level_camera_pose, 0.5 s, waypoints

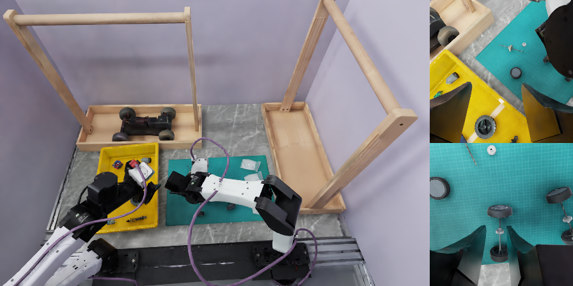R -54 898 376, 3 83 56, 100 -2 -3, 28. L -210 755 370, 58 36 74, 73 19 -66, 66. Camera 972, 1 82 57, 100 -1 0
R487725344503583556600498497028 L447689343558536574573519434066

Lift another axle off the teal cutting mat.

R487732344503583556600498497028
